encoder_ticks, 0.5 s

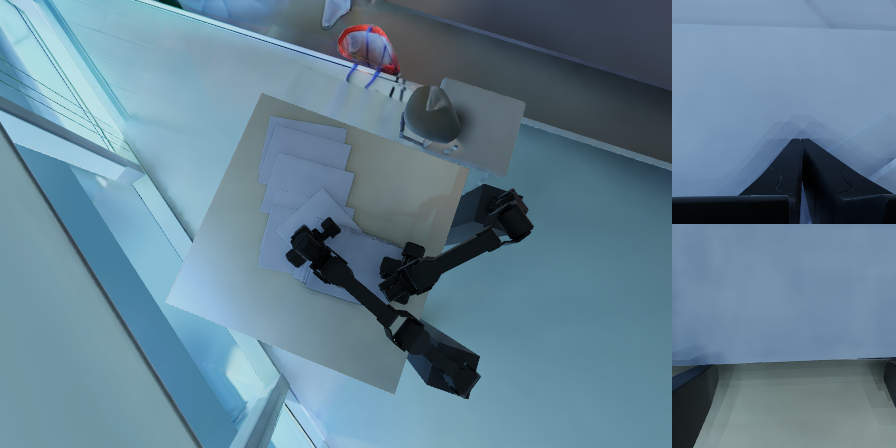R joints 51 124 91 -58 0 53, 253 35 13, -1 0 -100, -3 -100 0, 81. L joints -21 152 131 -31 11 3, 592 11 19, 49 -40 -77, -51 -85 12, 0. Camera 470 81 1070, 4 -12 -99, -95 -32 0
2630,3458,3087,1391,2047,2648,81,1806,3783,3541,1696,2176,2084,0

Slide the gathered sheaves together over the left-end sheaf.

2596,3496,3154,1365,2051,2616,82,1796,3770,3535,1658,2163,2087,0
